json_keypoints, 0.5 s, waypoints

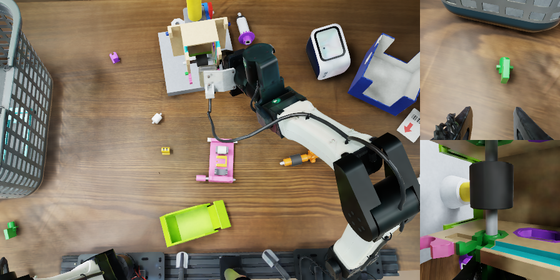R 479 -4 150, 77 41 -48, 50 7 86, 14. L 13 519 77, 77 26 -58, 31 -95 -2, 33. Camera 44 41 903, 29 0 -96, -2 -100 0
{"right": {"points": [386.5, -53.9, 208.4, 470.5, -5.4, 135.8, 487.4, -2.9, 164.8]}, "left": {"points": [-79.9, 488.0, 146.5, 21.0, 494.4, 76.7, 4.7, 544.5, 77.6]}}

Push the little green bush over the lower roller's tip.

{"right": {"points": [386.5, -53.9, 208.4, 474.0, -4.9, 141.7, 484.0, -3.4, 159.0]}, "left": {"points": [-63.2, 484.9, 127.7, 41.4, 488.5, 63.4, 26.5, 539.1, 63.5]}}
